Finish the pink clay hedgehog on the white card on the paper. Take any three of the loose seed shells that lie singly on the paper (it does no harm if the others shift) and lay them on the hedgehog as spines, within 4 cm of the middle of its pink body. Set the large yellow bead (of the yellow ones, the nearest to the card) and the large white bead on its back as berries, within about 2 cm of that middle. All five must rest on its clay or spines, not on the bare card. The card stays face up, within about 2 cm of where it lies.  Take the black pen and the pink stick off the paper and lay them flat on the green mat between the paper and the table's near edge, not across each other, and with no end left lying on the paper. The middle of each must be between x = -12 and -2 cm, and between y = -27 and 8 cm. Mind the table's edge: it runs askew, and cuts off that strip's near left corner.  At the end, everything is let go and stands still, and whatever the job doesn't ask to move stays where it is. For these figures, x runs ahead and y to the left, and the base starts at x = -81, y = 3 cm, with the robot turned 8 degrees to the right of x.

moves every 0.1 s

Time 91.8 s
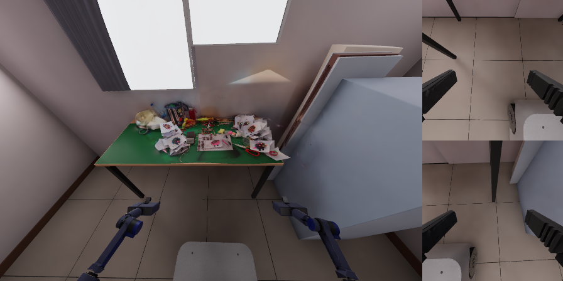C543 R614719325504581559600499495082e612647195 L394722327501583556600500499083e389646199 E500544

R498496503e502500502 B500500502
R494480513501500502500e506501509 L504499501
R487465520502499503500e512501515 L504499501
R481449526502499504500e518500522 L502499501
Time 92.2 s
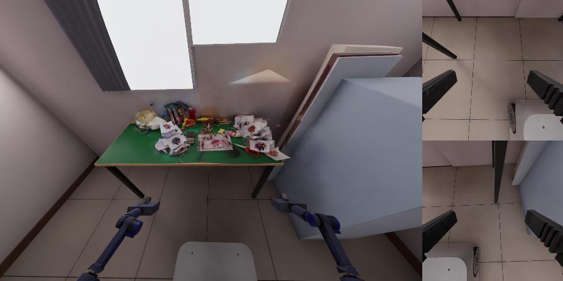C543 R610711329501581559600502496082e616647199 L394722327501583556600500499083e389646199 E500544

R476438526502498504500e522499528
R474429522502497503500e525497532
R473425514501498503500e528495535
R474425505500498502500e530492537
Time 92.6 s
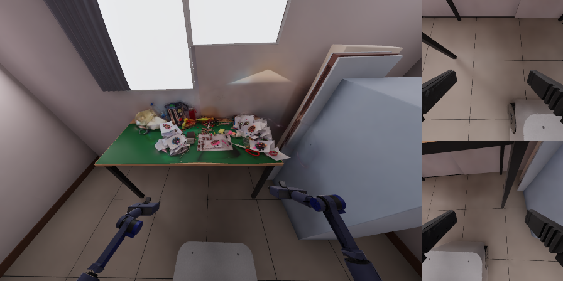C543 R598683335494581559600508499082e626645211 L394722327501583556600500499083e389646199 E500544

R478428495e530489537
R483434486500500498500e529487535
R489442479499501496500e528485535
R495449476500501496500e526484531
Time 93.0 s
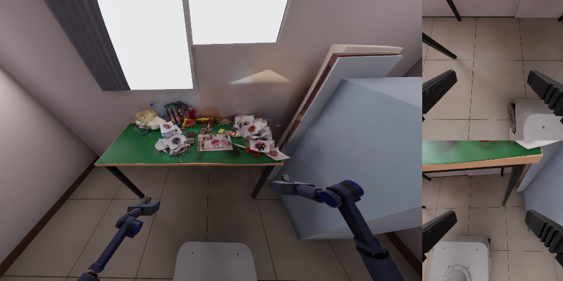C543 R591658327497582557600505498082e638641224 L394722327501583556600500499083e389646199 E500544

R500458476500501496500e523485526
R503468478500502496500e518487521
R504476484501502496500e513489516
R503485491501501497500e508493510
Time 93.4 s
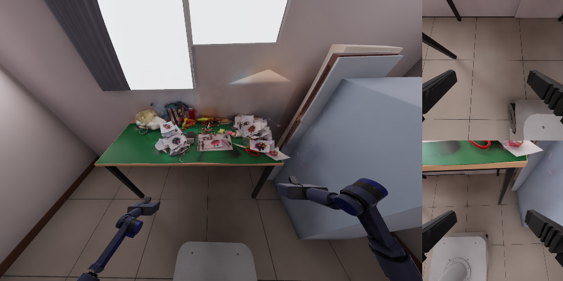C543 R592647318502583556600500496082e645636231 L394722327501583556600500499083e389646199 E500544

R502492498e504497504
R501496501
R500497502
R500497502
R500497502
R500497502
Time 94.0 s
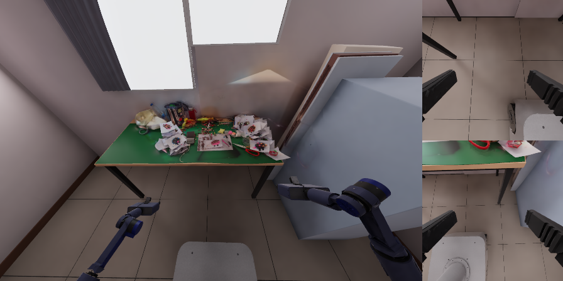C543 R592646318503583556600499496082e646635232 L394722327501583556600500499083e389646199 E500544

R500498501
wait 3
B504498505
B509496511
B513494515
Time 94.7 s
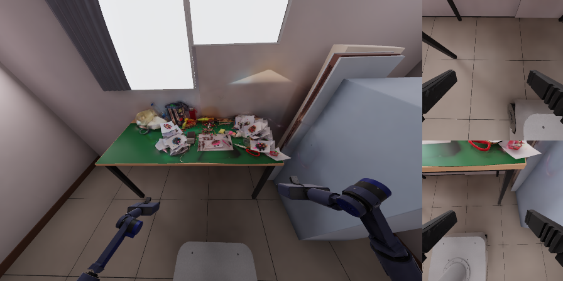C543 R592646319503583556600499496082e646635234 L394722327501583556600500500083e389646199 E500544

B516493518
B517492520
B518492520
B518492520
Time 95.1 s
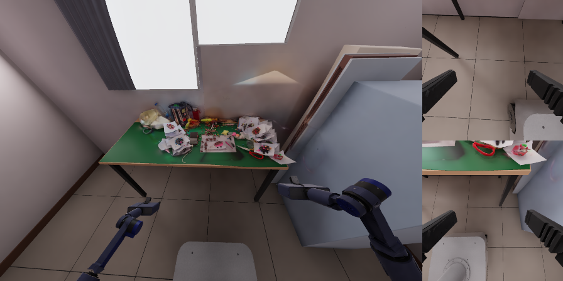C544 R591650320503583556600499496082e644640235 L393726329501583556600500499083e387650202 E500544

B518492520
B518492520
B517492520
B517492521
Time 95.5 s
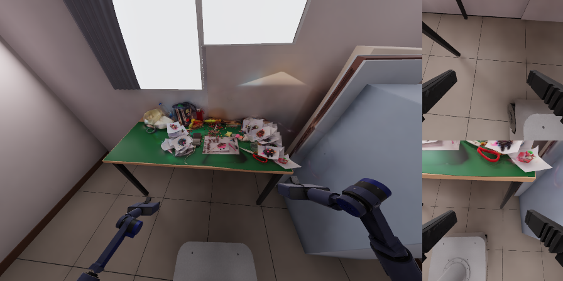C544 R589647319502583556600499497082e643637234 L391724326500583556600500500083e387648198 E500544

B517492520
B517492521
B517492520
B517491520
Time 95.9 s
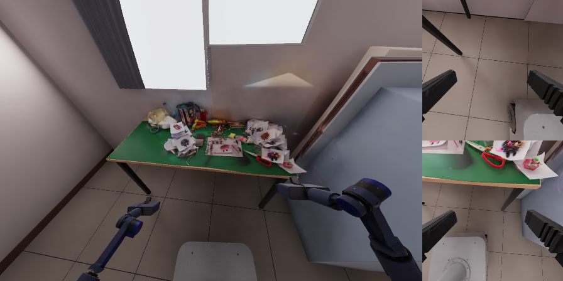C544 R590647321501583556600499499082e646637237 L392723323499583556600500502083e390647196 E500544

B518491520
B518491520
B518492520
B518492521
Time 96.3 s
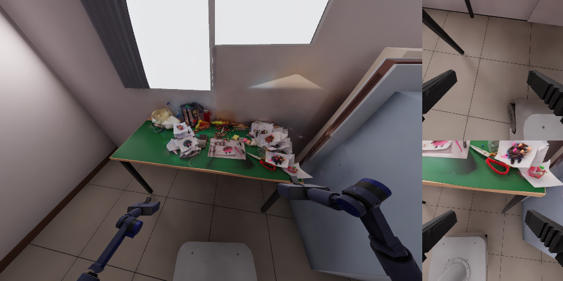C544 R589647316503583556600499496082e642637231 L391724324501583556600500500083e386648196 E500544

B517492521
B517492520
B517492520
B517492520
